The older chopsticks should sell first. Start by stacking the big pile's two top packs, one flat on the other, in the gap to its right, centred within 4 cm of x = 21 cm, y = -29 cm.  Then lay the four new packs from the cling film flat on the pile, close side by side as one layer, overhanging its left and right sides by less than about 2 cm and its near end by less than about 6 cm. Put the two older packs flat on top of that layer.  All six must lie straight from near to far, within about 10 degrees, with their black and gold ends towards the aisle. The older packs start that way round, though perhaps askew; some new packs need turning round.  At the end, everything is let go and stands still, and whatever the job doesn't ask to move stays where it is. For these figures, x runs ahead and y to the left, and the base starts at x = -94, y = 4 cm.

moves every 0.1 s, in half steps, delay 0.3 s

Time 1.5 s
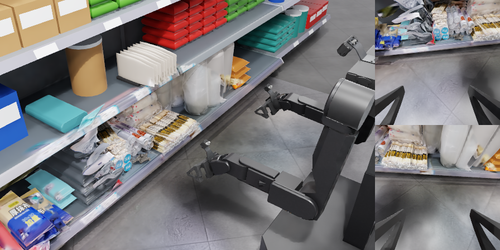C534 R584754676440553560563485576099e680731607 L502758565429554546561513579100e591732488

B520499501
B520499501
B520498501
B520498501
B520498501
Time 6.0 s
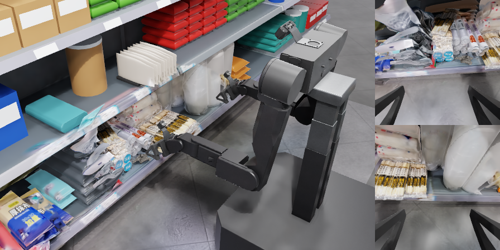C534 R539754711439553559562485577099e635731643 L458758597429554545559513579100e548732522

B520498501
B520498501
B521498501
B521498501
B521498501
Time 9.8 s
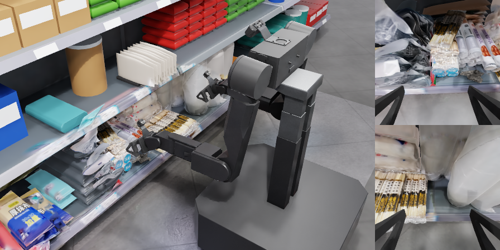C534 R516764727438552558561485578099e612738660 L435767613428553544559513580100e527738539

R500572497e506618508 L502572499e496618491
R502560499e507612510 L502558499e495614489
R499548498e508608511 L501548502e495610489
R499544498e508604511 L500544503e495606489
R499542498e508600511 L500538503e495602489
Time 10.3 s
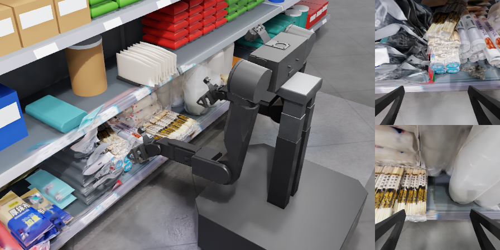C534 R516772727438553558561485578099e612742659 L436776613428554544559513580100e528742540

R498538501e508596511 L500536503e495598489
R498536501e507592510 L500536503e495594489
R498538501e507588510 L500536503e493590490
R498538501e507584510 L500536503e493586490
R498538501e507580510 L500536503e494582492
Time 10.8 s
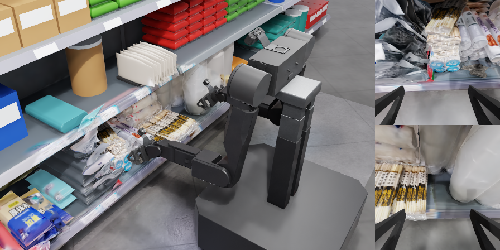C534 R516775727439554558561485578099e612745659 L436778613429555544559513580100e528746540

R500536503e507576510 L500538503e495578494
R500536503e507572510 L500538503e495574494
R501536502e507568510 L500538503e495570494
R502538503e507566510 L498538501e495566494
R501536504e506562508 L498536501e495562494
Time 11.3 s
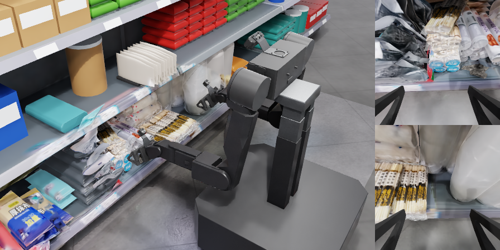C534 R516776727439554558561486578099e612749659 L436779613428555544559513580100e528750540

R501538504e504558509 L498536501e495558494
R501536504e505554506 L497536500e495554494
R501534504e505548506 L497536500e495548494
R501532504e504542505 L498534501e496542495
R502532503e504536505 L498530501e496536495
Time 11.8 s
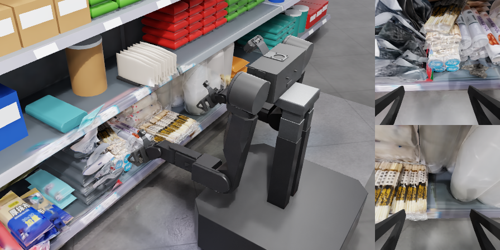C534 R516778727439554558561486578099e612753659 L436780613428555544558512580100e528753540

R501528502e504532505 L500526503e498532497
R501520502e504524505 L500520500e498526497
R500514503e502520503 L500514500e496518495
R501508504 L498508501
R504504505
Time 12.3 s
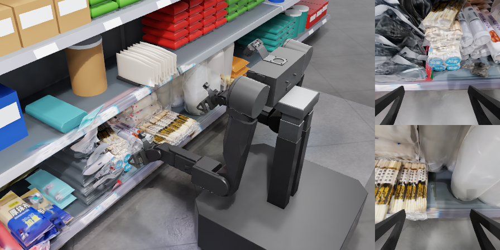C534 R516780727439554558561486578099e612756660 L436783613428555544558512580100e527757539

hold
hold
hold
hold
hold
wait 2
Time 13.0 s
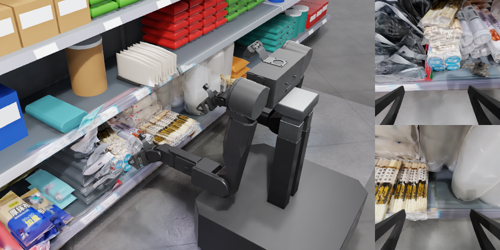C534 R515781727438553558561486578099e612758660 L436784613428554544559512580100e527758539

hold
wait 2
R494506485497500500481
R488508469494498499481
R468514432488496501491
R450520393481494504500
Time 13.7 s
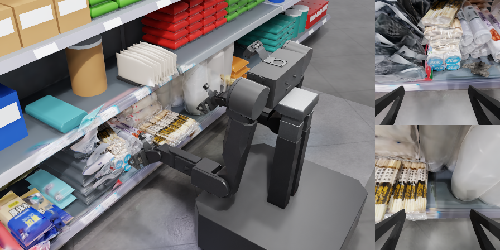C534 R516781727439554558561485578094e612758659 L436784613428554544559513580100e527758539

R431532365476492505500
R429538364478494504500
R420540397486496501500
R414546422490496500500
R427554457493498497500
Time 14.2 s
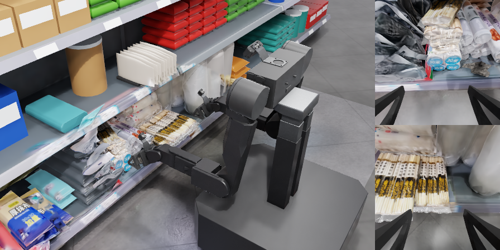C534 R507785710437559550559495581079e607760652 L436784613428554544559513580100e527758539

R435542478e446492522
R460540492e468492531
R475540493498496497500
R495526504
R496510505
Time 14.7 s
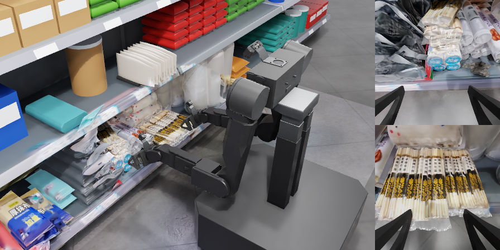C534 R491795697436561547559500581079e595760647 L436784613428554544559513580100e527758539

R494498505
R495496504
R495496504
R495496504
R495496504
R497500502
hold
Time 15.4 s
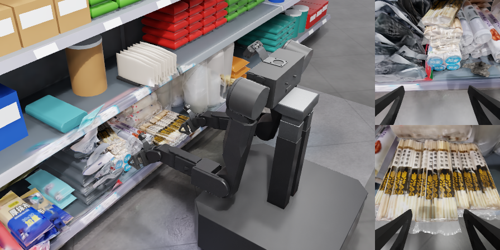C534 R490799696436562545557499582079e593759649 L436784613428554544559513580100e527758539

hold
hold
hold
R499504506
R499506508
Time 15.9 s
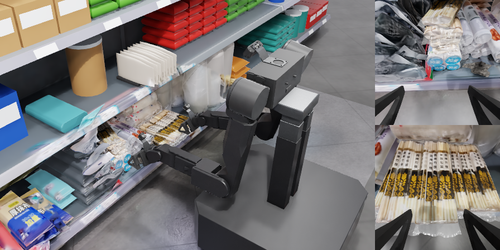C534 R489799697436562545557499582079e592759650 L436784613428554544559513580100e527758539

R498516511
R497524510
R497532507e495496524
R498532504e496496525
R500518503
R499508496
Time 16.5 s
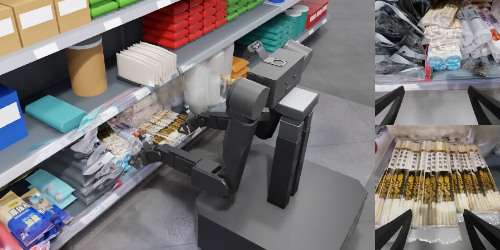C534 R488801698436562546558501581079e591759651 L436784613428554544559513580100e527758539

R498502494
R496502495
R496502495
R499502496
hold
R499500498501498502460
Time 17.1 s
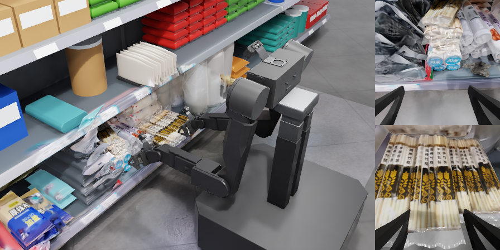C534 R488804699436562546558500581079e591758654 L436784613428554544559513580100e527758539

R499500498501498502460
R502502499500500500460
R501502502500500500460
R500502500500500500460
hold
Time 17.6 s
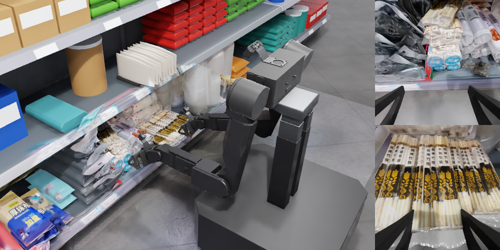C534 R488804699436562545558500582068e591758654 L436784613428554544559513580100e527758539

hold
R508484504
R514468509
R530452535
R545448552502500506490
R569466588505502506490
R586482618507504507490
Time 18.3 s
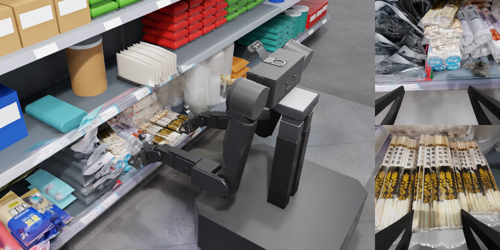C534 R489801700437563544557500582068e593758656 L436784613428554544559513580100e527758539

R598496632506506505490
R597500627505506504490
R580516600
R566530581502504499490
R535564549
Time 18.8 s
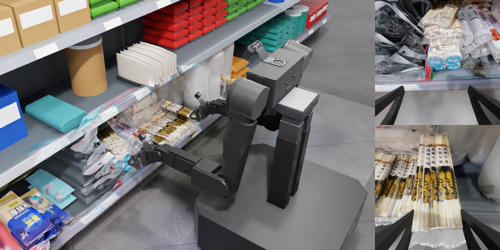C534 R505794723432557546557501582068e605755667 L436784613428554544559513580100e527758539

R518592531
R503594515
R497582507496502495490
R490564497494500495490
R483550490493500493490
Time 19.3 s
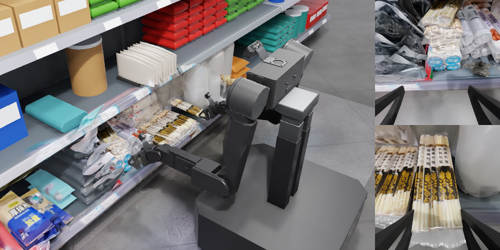C534 R517806739432555549558500581068e609752675 L436784613428554544559513580100e527758539

R481534491495498496490
R481530491496498498490
R483516493
R484506492
R485500489
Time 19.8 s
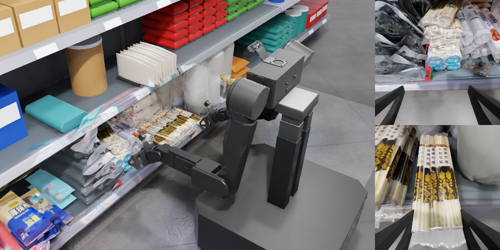C534 R517820740435560547559500581068e602750679 L436784613428554544559513580100e527758539

R483498490
R483498490
R483498490
R484498492
R490498497
hold
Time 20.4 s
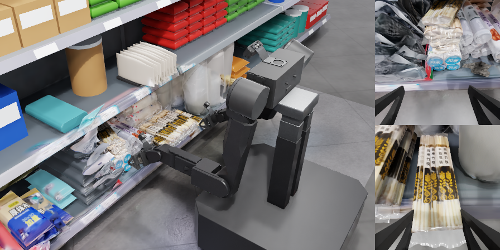C534 R517821740436561547559500581068e600749680 L436784613428554544559513580100e527758539

hold
hold
hold
R502500503500500500521
R505500506500500500521
R514490505500500500520
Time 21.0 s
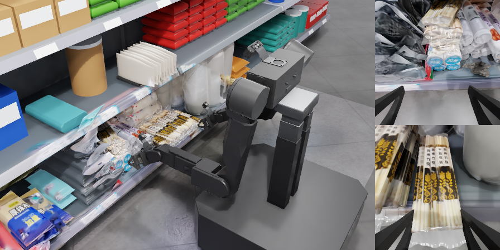C534 R515821739435561546558501581068e599749679 L436784613428554544559513580100e527758539

R522486499
R543452491
R574438479
R566410472504502499500
R537386473504502499500
